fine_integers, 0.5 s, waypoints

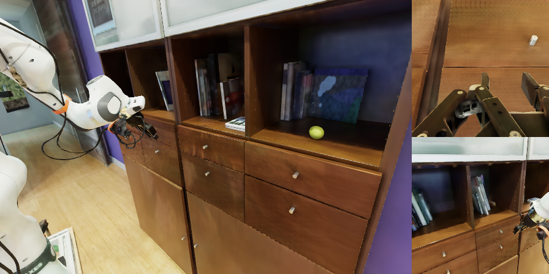R 500 263 -70, 56 14 -82, -20 98 3, 45. Camera 177 -605 252, 55 75 -36, 79 -61 -7
50015,26320,-7005,-2376,25258,1174,4477

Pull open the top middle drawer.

49251,33084,-5599,-1932,24649,762,4448
